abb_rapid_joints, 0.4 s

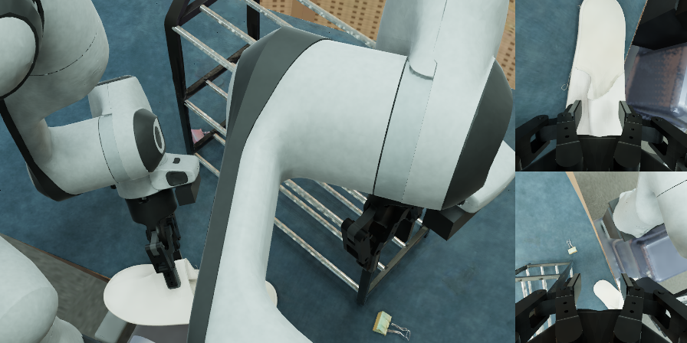R joints -2 -64 13 -149 9 80 73, 188 -183 411, -10 -5 -99, -91 41 7, 47. L joints -13 4 1 -165 -48 138 52, 212 124 44, -40 -43 -81, -78 -31 55, 44. Camera -159 -184 1013, 52 22 -83, 39 -92 0
T_ROB_R: MoveAbsJ [-2.2,-64.2,12.8,-149.1,9.2,79.8,73.2], vmax, fine, tool0;
T_ROB_R: g_MoveTo 46.8;
T_ROB_L: MoveAbsJ [-13.4,3.9,1.2,-165.3,-48.3,137.6,51.9], vmax, fine, tool0;
T_ROB_L: g_MoveTo 44.2;

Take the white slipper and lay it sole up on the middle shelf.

T_ROB_R: MoveAbsJ [-2.2,-64.1,12.8,-149.1,9.2,79.8,73.2], vmax, fine, tool0;
T_ROB_R: g_MoveTo 47.0;
T_ROB_L: MoveAbsJ [-13.3,4.4,1.1,-164.9,-48.2,137.7,51.8], vmax, fine, tool0;
T_ROB_L: g_MoveTo 0.1;
